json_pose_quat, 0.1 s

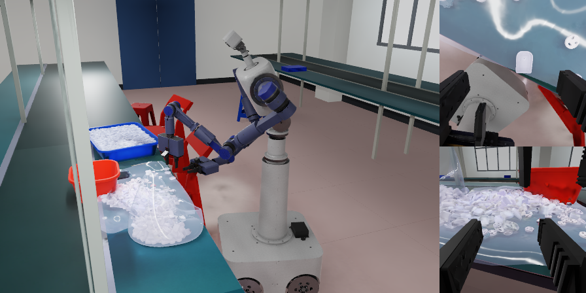R 480 212 72, 85 53 1, 53 -85 1, 36. L 559 207 107, -1 0 -100, 70 -72 0, 61. Base. Camera 468 2053 872, -8 -94 -34, -100 8 0
{"right": {"position": [0.480, 0.212, 0.072], "rotation": [0.195, -0.676, -0.198, -0.682], "gripper": 0.036}, "left": {"position": [0.559, 0.207, 0.107], "rotation": [0.001, 0.926, 0.377, -0.003], "gripper": 0.061}, "base": [0.000, 0.000, 0.000]}

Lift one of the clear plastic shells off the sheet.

{"left": {"rotation": [0.000, 0.926, 0.377, -0.003]}, "base": [0.009, -0.004, -0.009]}
